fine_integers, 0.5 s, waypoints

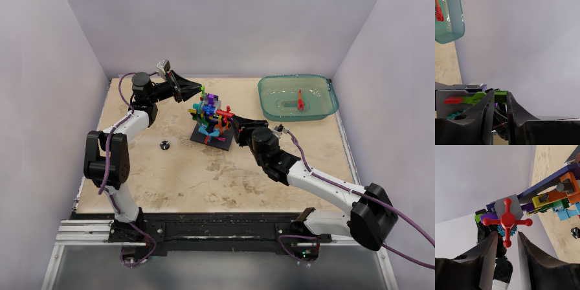R 331 -53 249, 94 24 -26, -29 8 -95, 28. L 444 81 296, 43 -90 3, -4 2 100, 15. Camera -155 12 954, 48 0 -87, 0 -100 0
33109,-5342,24941,-14202,12830,-8092,2757,44402,8133,29570,15186,3256,3751,1535

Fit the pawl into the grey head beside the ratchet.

33103,-5341,24960,-14198,12828,-8092,2720,44094,7992,29610,14647,2544,4368,0
